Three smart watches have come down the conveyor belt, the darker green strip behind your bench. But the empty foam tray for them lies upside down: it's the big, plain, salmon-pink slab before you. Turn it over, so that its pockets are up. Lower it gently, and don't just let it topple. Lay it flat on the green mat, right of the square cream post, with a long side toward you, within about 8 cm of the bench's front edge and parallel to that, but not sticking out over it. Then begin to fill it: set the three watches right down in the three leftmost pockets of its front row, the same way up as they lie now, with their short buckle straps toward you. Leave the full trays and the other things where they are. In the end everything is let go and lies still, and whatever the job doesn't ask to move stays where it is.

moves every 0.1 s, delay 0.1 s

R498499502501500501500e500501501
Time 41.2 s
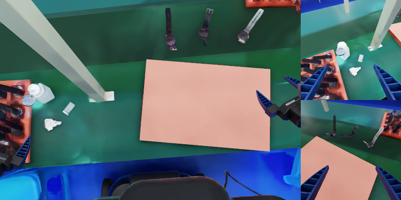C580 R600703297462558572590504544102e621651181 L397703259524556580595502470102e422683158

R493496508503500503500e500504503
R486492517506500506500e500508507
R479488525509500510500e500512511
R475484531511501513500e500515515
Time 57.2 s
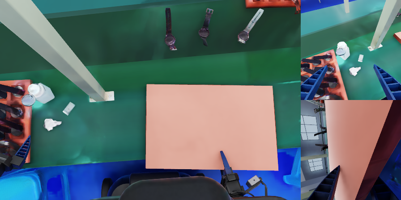C580 R571760241486543589513590458052e611670179 L397703259524556580595502470102e422683158

R501502498499500500460
R500496498
R500490498
R500486499
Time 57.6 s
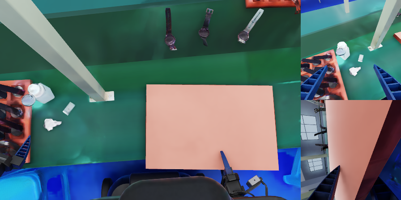C580 R571758240486544589513590458050e612668179 L397703259524556580595502470102e422683158

R501491500500500500460
R501491501500500500460
R500487501500500500460
R500485501500500500460
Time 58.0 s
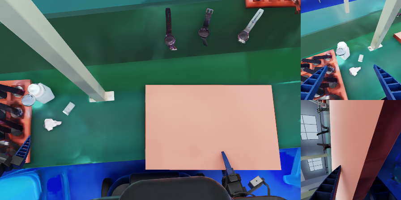C580 R571754240486544589513590458046e614665179 L397703259524556580595502470102e422683158

R501485501500500500460
R501485501500500500460
R501485501500500500460
R501490500500501500460
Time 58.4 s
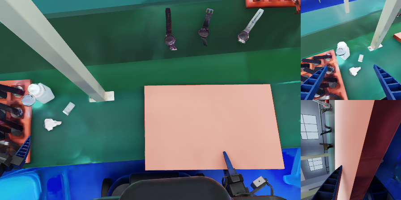C580 R571748241485544589513590458041e617660179 L397703259524556580595502470102e422683158

R501490501500501500460
R501487502500500500460
R501485502500500500461
R501485502500500500462
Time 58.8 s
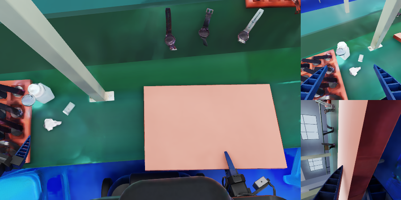C580 R571743241485544589513590458038e619657179 L397703259524556580595502470102e422683158

R500485502500500500463
R501485502500501500464
R501488502500501500465
R501488502500500500466
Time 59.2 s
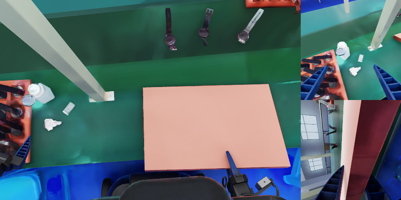C580 R571738242486544589513590458033e621652180 L397703259524556580595502470102e422683158

R501486503500500500467
R501485503500500500468
R500485503500500500469
R500485502500501500470
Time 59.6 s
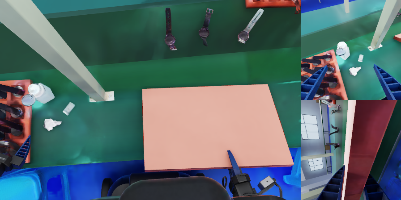C580 R571732243485544589513590458029e622648181 L397703259524556580595502470102e422683158

R501485502500501500471
R501488502500500500473
R501488503500500500474
R500485504501500500474
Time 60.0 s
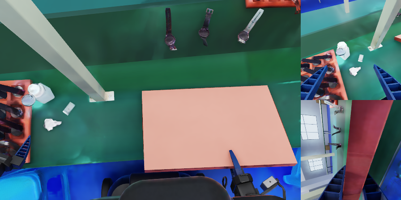C580 R571727243485545588513589457026e624644183 L397703259524556580595502470102e422683158

R500483505501500500474
R500483506
R500482506
R500482506
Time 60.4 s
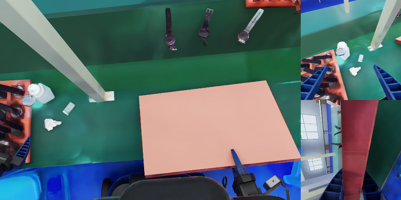C580 R571722244485545588514589457024e625640185 L397703259524556580595502470102e422683158

R500488505
R500494504
R500497503
R500497503
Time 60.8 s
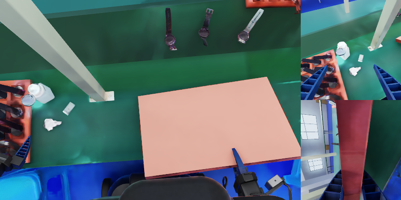C580 R571719245485545588514589457024e626638186 L397703259524556580595502470102e422683158

R500497503
R500497502
R500498501
hold
hold
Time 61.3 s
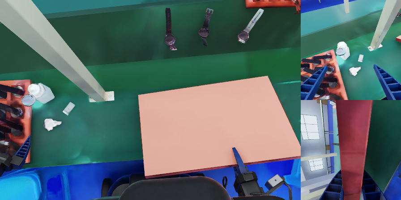C580 R571719245486544589513590458024e626638186 L397703259524556580595502470102e422683158

hold
R505496501503499497490
R509492502505497493490
R512492502506496491490
R510494501505497493490
R510494501504497493490
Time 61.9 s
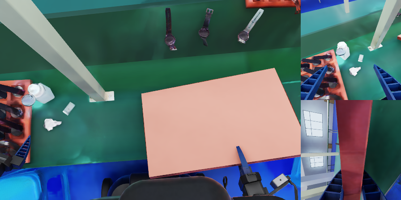C580 R574715247486538592523591466024e627636187 L397703259524556580595502470102e422683158

R510492501505497492490
R510490502505497491490
R510491501505497492490
R510491501505497492490
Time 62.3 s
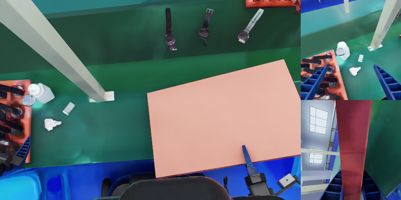C580 R578710248485531594534591475024e627634188 L397703259524556580595502470102e422683158

R510491501504497492490
R509490502505497492490
R509490502505497491490
R509490501504498491490
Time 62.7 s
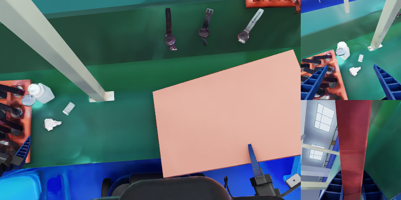C580 R582706249485526595546587484024e628632190 L397703259524556580595502470102e422683158

R509489501504498492490
R509489501504497492490
R509490501504497491490
R508489501504498491490
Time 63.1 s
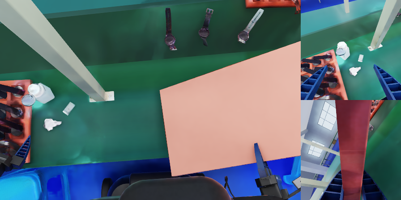C580 R585701250484521596556582491024e628629192 L397703259524556580595502470102e422683158

R508488502504498491490
R507488502504498491490
R507488502504498492490
R504493501502499495490
